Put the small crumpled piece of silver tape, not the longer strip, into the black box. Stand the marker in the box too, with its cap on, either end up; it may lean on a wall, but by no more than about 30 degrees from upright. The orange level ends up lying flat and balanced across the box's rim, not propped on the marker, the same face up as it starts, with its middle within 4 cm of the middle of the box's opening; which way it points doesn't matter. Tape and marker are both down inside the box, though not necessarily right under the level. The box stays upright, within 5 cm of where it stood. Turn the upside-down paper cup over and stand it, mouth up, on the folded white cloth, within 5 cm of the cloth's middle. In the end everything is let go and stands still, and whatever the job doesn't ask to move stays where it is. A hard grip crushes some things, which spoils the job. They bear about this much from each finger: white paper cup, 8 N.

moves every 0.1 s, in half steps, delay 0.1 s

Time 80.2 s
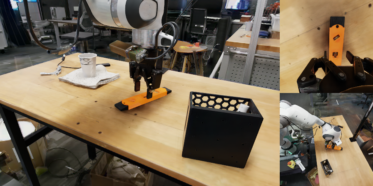C526 R506576397497600499437499578064e446447317

R517526512502498493500
R519522511502498493500
R519518511502498493460
R519516511502498493460
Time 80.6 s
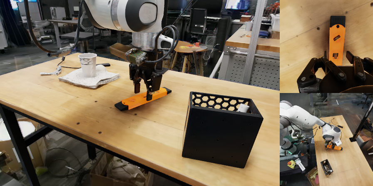C526 R505577397497600499437499578063e446448318

R519516511502498493460
R516516507501498494460
R512512506500498497460
R509510505500500497460
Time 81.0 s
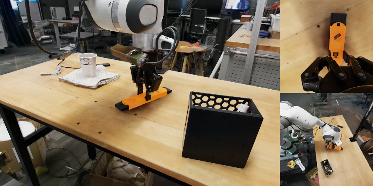C526 R507578398499600500436499577041e447448318

R508510504499500498460
R505510503499500498460
R505512503
R505512503
R505512503
R504512502
R504512502
R504512502
R504512502
R504512502
R504512502
R504510502
R504510502
R504510502
R509486495
R512460490
R518416478500498500490
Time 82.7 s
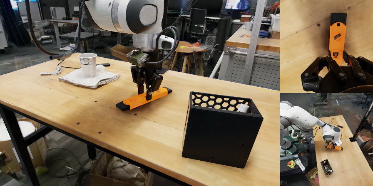C526 R508578398500600501436499577041e447448318

R522372470498496501490
R522340454498494501490
R510364458498494504490
R505364452498494504490
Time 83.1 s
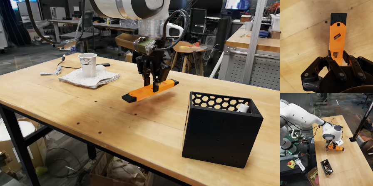C526 R513566395502600501435501576041e444445314

R511378434499494506490
R523380417499492508490
R530398406501492507490
R532418405501492507490
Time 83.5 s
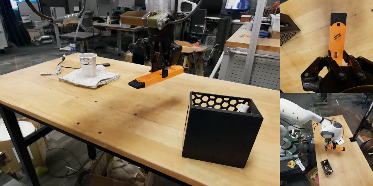C526 R519551386503600500432502574041e440440307

R527436412501492507490
R505456439502494509490
R502466439502494509490
R504470435502492509490
